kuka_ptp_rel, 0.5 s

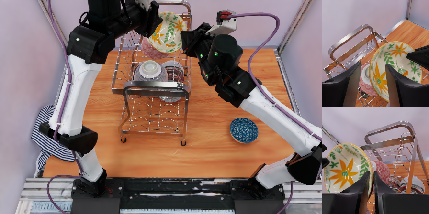R joints 45 82 87 0 27 28, 372 -25 457, 95 30 6, 29 -82 -50, 5. L joints -28 100 140 -49 12 14, 388 69 513, 75 -64 -18, -66 -73 -19, 42. Camera -189 30 962, 51 3 -86, 1 -100 -3

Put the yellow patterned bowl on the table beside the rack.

R: PTP_REL {A1 -0.14, A2 0.10, A3 0.08, A4 0.04, A5 -0.12, A6 0.02}
R: GRIP(0.0)
L: PTP_REL {A1 0.84, A2 -5.02, A3 0.10, A4 -5.29, A5 0.58, A6 0.25}
L: GRIP(41.8)
